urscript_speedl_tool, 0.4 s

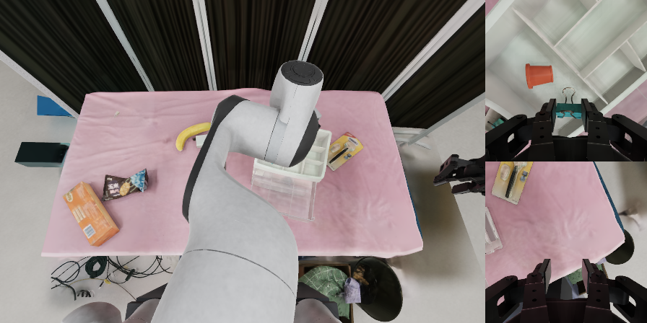R 483 490 134, 0 100 0, 88 1 -47, 35. L 97 607 258, 0 100 -3, 54 -2 -84, 28. Camera 839, 0 93 36, 100 0 0

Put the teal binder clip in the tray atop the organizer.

speedl(in_tool([0.000, 0.000, 0.000, 0.00, 0.00, 0.00]), a=5) # right
rq_move(149) # right
speedl(in_tool([0.000, 0.002, 0.001, 0.01, -0.01, -0.01]), a=5) # left
rq_move(241) # left
